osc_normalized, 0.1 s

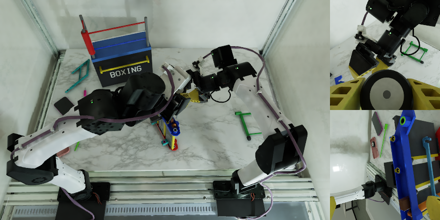R 292 -74 275, 5 85 -53, 10 -53 -84, 93. L 187 -53 432, 62 -65 -43, -74 -67 -6, 40. Camera -170 -5 946, 50 -1 -87, -1 -100 1

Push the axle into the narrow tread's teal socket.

[-0.033, -0.015, -0.060, 0.006, -0.166, 0.095, -0.99, -0.002, -0.001, -0.003, -0.004, 0.000, 0.007, 1.00]
